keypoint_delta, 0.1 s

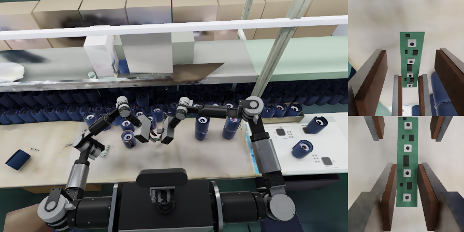R -112 1106 596, -42 91 3, 6 -1 100, 16. L -152 1102 598, 43 90 -3, 7 0 100, 35. Camera 1288, -2 82 57, 100 3 0

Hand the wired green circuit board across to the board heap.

R500500500501500516499500485 L503508500497501465501500534
